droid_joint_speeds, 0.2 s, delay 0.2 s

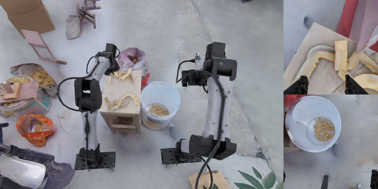R joints -14 78 99 -85 -7 -11, 275 -273 301, 45 2 -89, -2 -100 -3, 94. L joints -11 132 117 -51 -10 -34, 542 153 88, 43 10 -90, 40 -91 9, 42. Camera -126 -10 874, 51 -3 -86, -6 -100 0

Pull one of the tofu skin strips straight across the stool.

[0.00, 0.00, 0.00, 0.00, 0.00, 0.00, 0.00, -0.01, 0.17, 0.19, -0.02, -0.01, -0.05, 0.57]
